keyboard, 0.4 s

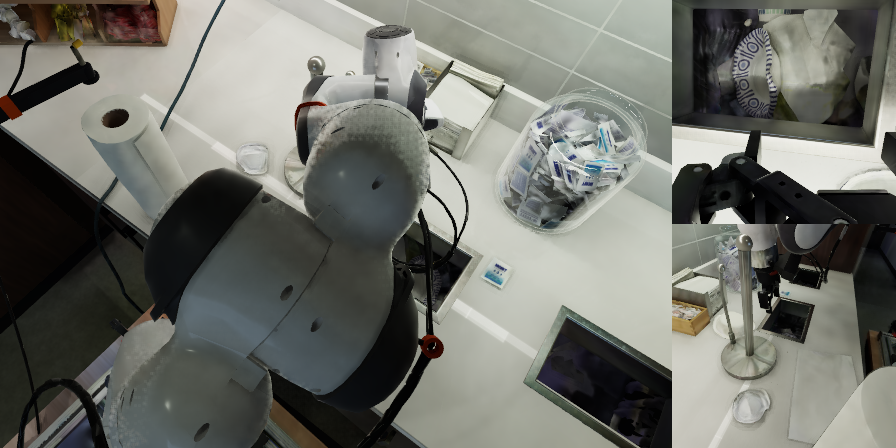R 127 767 457, 10 96 -24, -81 23 55, 87. Camera 853, 1 89 46, 100 -1 0

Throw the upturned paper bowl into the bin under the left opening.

> d41 r26 w29 i9 e5 j3
